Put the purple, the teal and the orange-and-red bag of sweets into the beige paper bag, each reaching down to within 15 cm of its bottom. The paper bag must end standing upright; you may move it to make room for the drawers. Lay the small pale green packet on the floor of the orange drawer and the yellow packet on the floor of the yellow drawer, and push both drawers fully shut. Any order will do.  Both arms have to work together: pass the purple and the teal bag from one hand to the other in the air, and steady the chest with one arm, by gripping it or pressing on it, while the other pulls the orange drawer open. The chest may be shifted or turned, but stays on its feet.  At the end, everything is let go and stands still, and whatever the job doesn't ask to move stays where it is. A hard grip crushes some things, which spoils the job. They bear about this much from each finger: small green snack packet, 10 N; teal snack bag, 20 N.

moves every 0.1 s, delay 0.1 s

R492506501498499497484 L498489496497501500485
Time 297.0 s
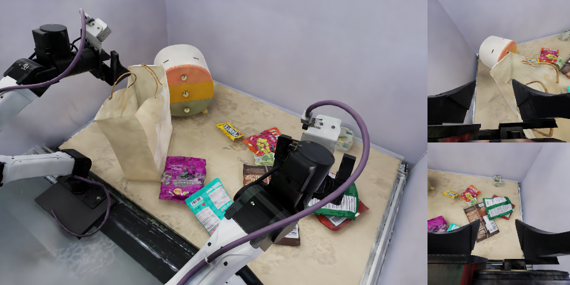C548 R554625342554528579584489447089 L429618438560524576572525435088

R484513503496498494484 L495477492494502499485
R474521504493496491488 L498459478489503498488
R471523503492497488500 L500444466487503496500
R475521499492500485500 L509453454485503496500
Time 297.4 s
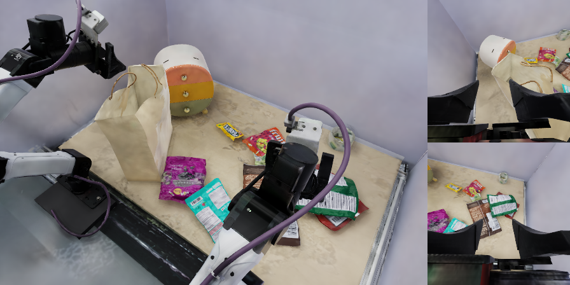C548 R544632346545532583589483458073 L428608435561528574571520433073

R479521497492504484500 L512470450485501498500
R484524496492507483500 L510490455485496501500
R485524495492509483500 L504496466487490502500
R481527494492509481500 L499494476490485502500
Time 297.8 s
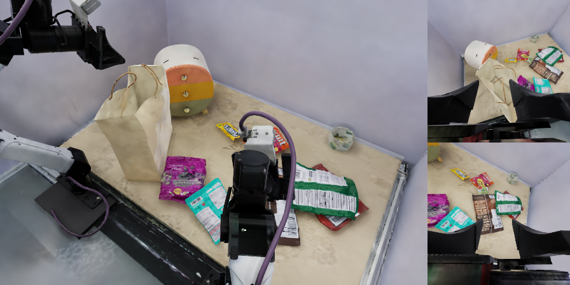C548 R531641349539534586590466473073 L438598416573535559560510421073

R477530495492509479500 L497491482492483500500
R467539498490508475500 L495489488495482499500
R462546500489506472500 L494490492496483498500
R458546501490505471500 L490493501498485499500
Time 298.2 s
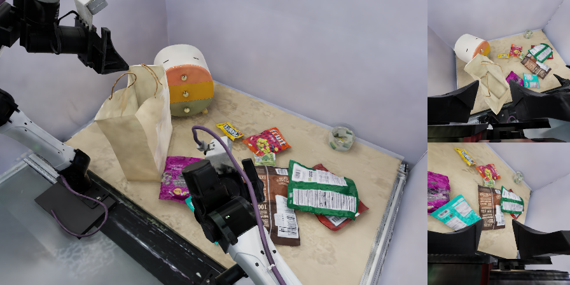C548 R514654350540539583582444486073 L442596406570540559563505423073

R457544502492503472500 L487495507499487498500
R454540504494500474500 L485496510500489498500
R448535508495496478500 L487495508501492498500
R445528512497494482500 L489493507501494497500
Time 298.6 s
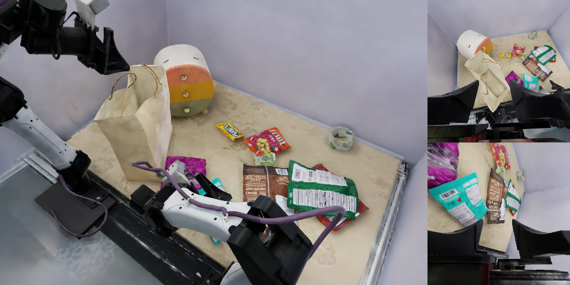C548 R498674351550541576559420504073 L441596407564542564569505428073

R443527514496493482500 L491493506501496497500
R453521512497493484500 L494493504501497497500
R462515510497494486500 L496496503
R480502505500495491500 L498497501
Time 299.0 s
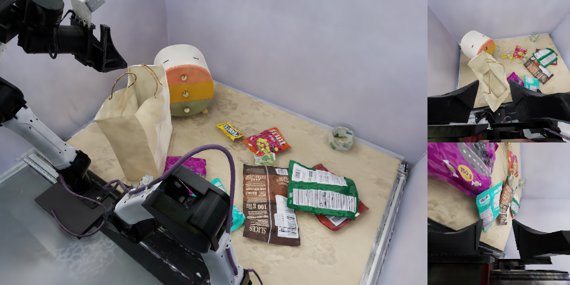C548 R481686354551539576545412515073 L439594409563540567572504431073

R490493504502497494500
R498488502502498496500
R499487502503498496500
R499487502503498496500
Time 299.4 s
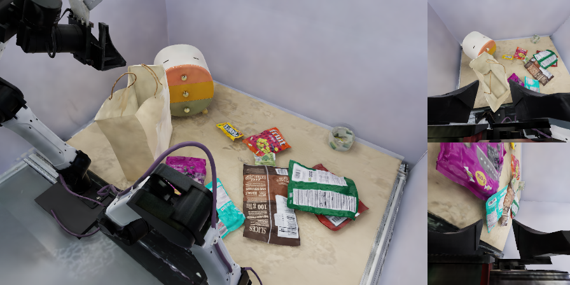C548 R479688355551539577544411516073 L439594409562539568572504431073

R499487502503498496500
R499488502503498496500
R500491502503498497500
R501494502502499498500
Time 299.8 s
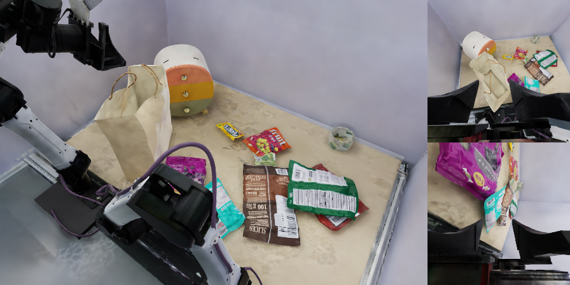C548 R479685355551537578541410515073 L439594409562539568572504431073

R501497501
hold
hold
hold
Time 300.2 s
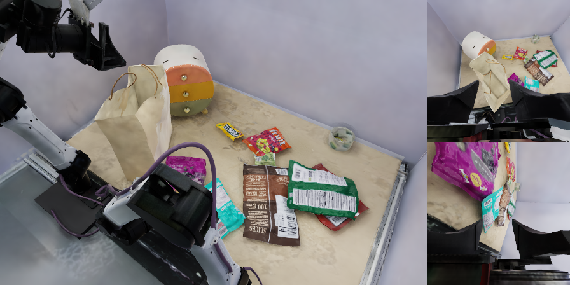C548 R479684355551535578540409514073 L439594409562539568572504431073

hold
R502509504496499498500
R504517508493497495500
R507526512489496492500
R511533514487496489500
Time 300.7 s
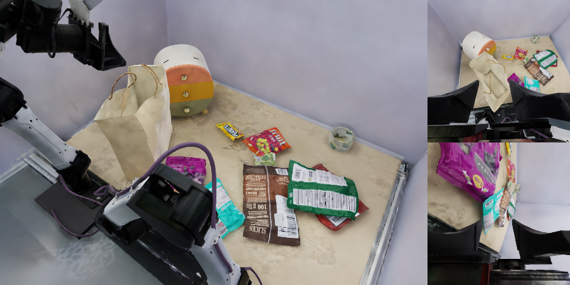C548 R479686356550536579538409518073 L439594409562539568572504431073

R513534515487496489500
R512533515487496490500
R511527514490496493500
R509521515492497496500
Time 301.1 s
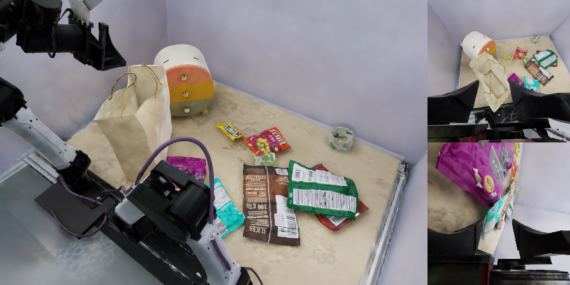C548 R483693361552538577527408527073 L439594409562539568572504431073

R509517514494498498500
R509514514495498499500
R510512513496498500500
R510511513497499500500
